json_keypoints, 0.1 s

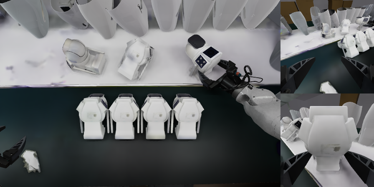R 554 -295 68, 76 57 -31, 60 -80 0, 89. L 250 412 190, 73 -31 -61, -40 -92 -1, 90. Camera 156 -1 851, 34 0 -94, 0 -100 0
{"right": {"points": [462.4, -363.9, 105.2, 520.5, -251.4, 68.3, 586.5, -338.7, 68.4]}, "left": {"points": [161.7, 449.5, 263.0, 227.7, 361.7, 189.9, 271.4, 462.4, 190.9]}}

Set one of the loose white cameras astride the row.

{"right": {"points": [465.5, -360.8, 104.3, 525.0, -250.2, 67.3, 588.2, -333.9, 67.2]}}
